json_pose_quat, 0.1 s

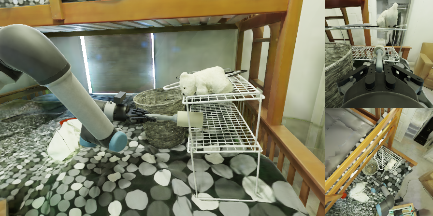R 655 150 235, 75 -64 -18, -65 -76 1, 18. Camera 250 -473 532, 56 76 -32, 80 -60 -3
{"arm": {"position": [0.655, 0.150, 0.235], "rotation": [0.222, 0.723, -0.262, 0.599], "gripper": 0.018}}

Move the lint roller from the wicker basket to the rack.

{"arm": {"position": [0.729, 0.087, 0.223], "rotation": [0.249, 0.693, -0.278, 0.617], "gripper": 0.000}}
